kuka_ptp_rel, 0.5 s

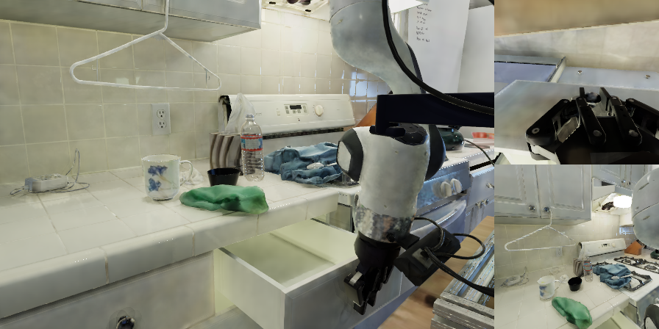R joints -6 41 22 -153 -129 148 147, 227 122 -134, 17 -13 -98, 8 99 -12, 31. Camera -28 669 249, 71 -67 -20, -69 -73 0

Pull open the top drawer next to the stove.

PTP_REL {A1 -3.86, A2 -0.18, A3 1.69, A4 0.64, A5 1.79, A6 0.10, A7 -4.41}
GRIP(55.2)
